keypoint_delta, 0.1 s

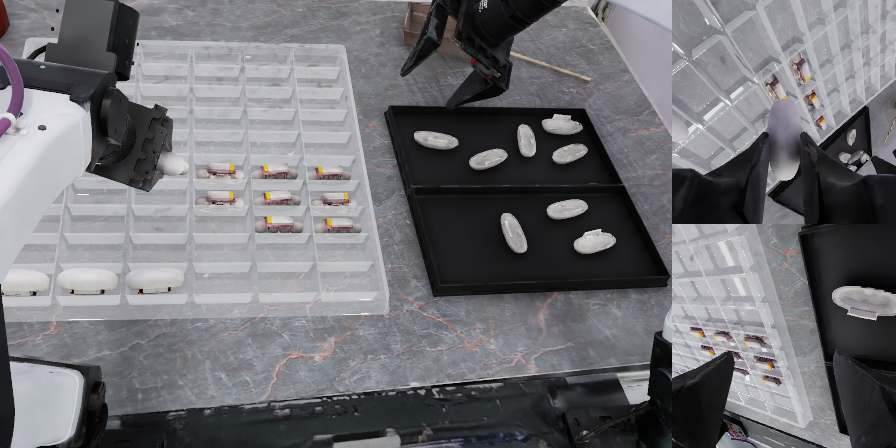R 219 593 737, -44 87 25, 87 47 -13, 76. L -101 573 532, -1 79 61, 23 -59 77, 22. Camera 713, 12 77 63, 99 -16 0

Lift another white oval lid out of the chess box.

R492518522556555465567500469 L483504505444539437457505466
